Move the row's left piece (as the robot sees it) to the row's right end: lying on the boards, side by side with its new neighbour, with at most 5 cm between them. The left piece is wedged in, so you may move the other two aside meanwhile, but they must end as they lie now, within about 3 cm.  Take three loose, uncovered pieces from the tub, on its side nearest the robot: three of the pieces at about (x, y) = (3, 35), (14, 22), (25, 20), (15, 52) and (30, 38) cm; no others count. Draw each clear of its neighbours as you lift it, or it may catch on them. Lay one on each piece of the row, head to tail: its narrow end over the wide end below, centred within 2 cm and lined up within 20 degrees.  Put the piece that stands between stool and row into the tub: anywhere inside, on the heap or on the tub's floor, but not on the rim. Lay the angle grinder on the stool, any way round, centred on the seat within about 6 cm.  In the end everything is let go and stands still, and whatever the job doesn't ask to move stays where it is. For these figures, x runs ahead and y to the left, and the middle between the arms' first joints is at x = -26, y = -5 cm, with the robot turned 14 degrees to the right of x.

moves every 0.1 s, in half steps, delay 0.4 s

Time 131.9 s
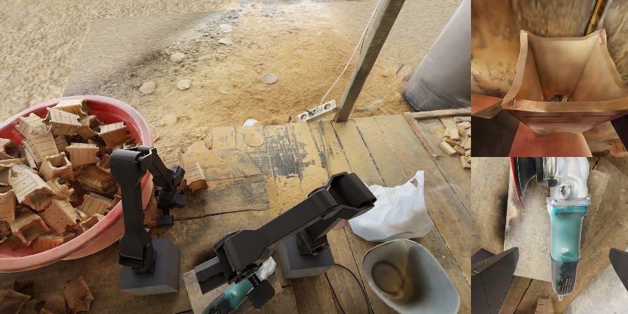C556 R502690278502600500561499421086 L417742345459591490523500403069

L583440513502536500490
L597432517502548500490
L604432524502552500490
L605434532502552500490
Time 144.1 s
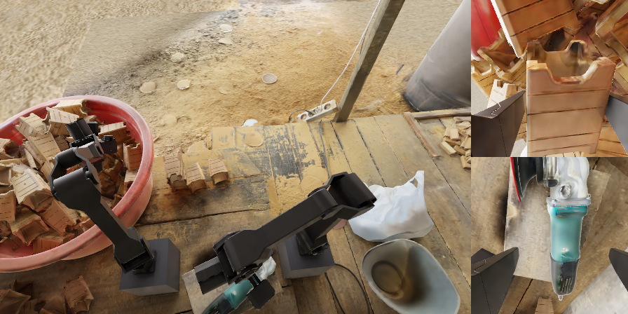C556 R502690278502600500561499421086 L355686395447564556500566425067

L605436488466540481490
L618466496477546493490
L627482503486550500490
L634496508494552503490
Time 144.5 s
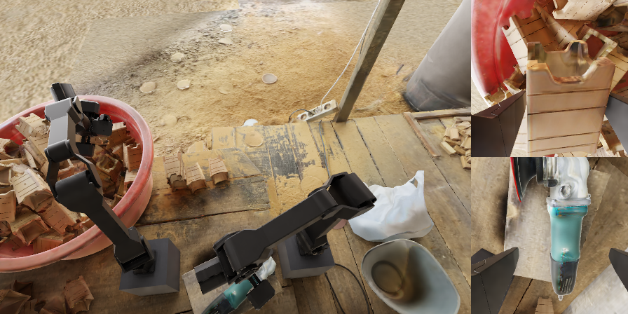C556 R502690278502600500561499421086 L371667391475589538494538408067

L636498508495552503490
L637500504495552503490
L636500506495554503490
L627512503495552507490
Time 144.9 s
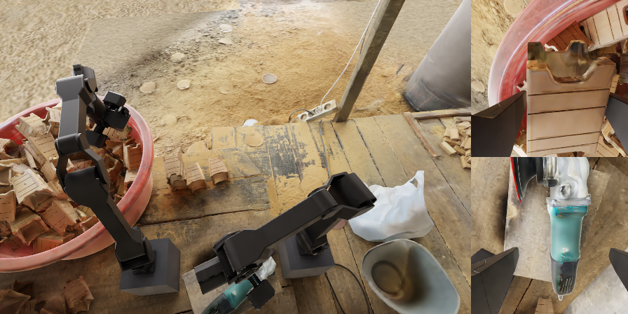C556 R502690278502600500561499421086 L395660390490595529465524409067

L619522502495550509490
L605546496494546511490
L594564493494544515490
L575590486493542519490
